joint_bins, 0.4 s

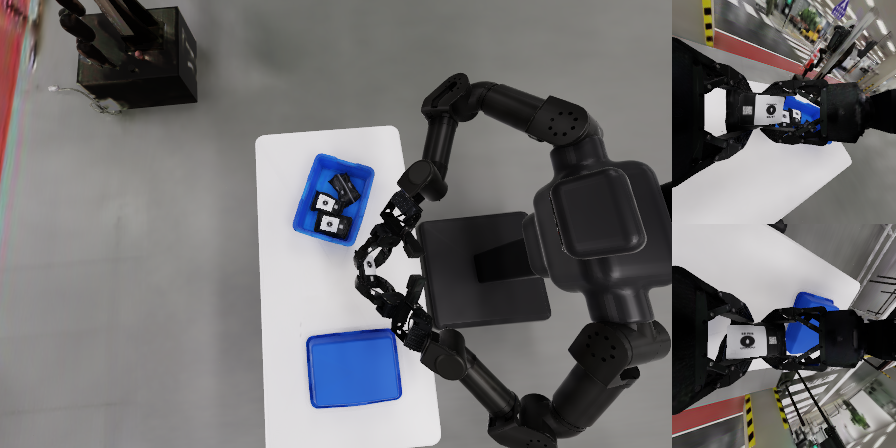R joints -47 -48 69 -124 -1 42 25, 460 -4 214, 47 56 -68, 82 1 58, 64. L joints -25 46 -44 -118 -12 25 -40, 462 34 211, 45 -64 -63, -82 0 -58, 65. Camera 559 103 1282, -2 -23 -97, -100 8 0

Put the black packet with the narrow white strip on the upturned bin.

128 128 128 128 128 128 128 223 128 128 128 128 129 128 128 61
